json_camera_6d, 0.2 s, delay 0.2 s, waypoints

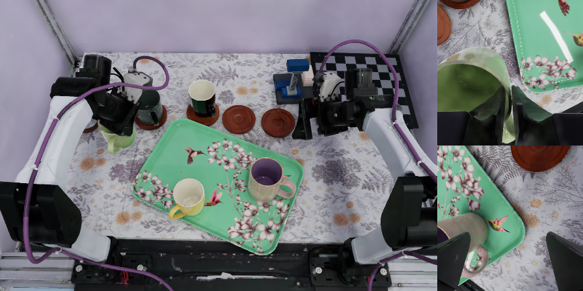R 241 -40 937, -48 1 88, 86 -18 47, 89. L -236 -44 908, 29 13 95, 79 52 -32, 6. Camera 948, -2 -51 -86
{"right": {"position": [0.241, -0.040, 0.937], "rotation": [-0.162, -0.983, -0.082, 0.863, -0.181, 0.471], "gripper": 0.089}, "left": {"position": [-0.236, -0.044, 0.908], "rotation": [0.537, -0.842, -0.048, 0.792, 0.523, -0.315], "gripper": 0.006}}

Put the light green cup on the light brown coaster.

{"right": {"position": [0.241, -0.041, 0.937], "rotation": [-0.162, -0.983, -0.083, 0.863, -0.182, 0.472], "gripper": 0.089}, "left": {"position": [-0.274, -0.088, 0.965], "rotation": [0.548, -0.829, -0.112, 0.763, 0.551, -0.340], "gripper": 0.000}}
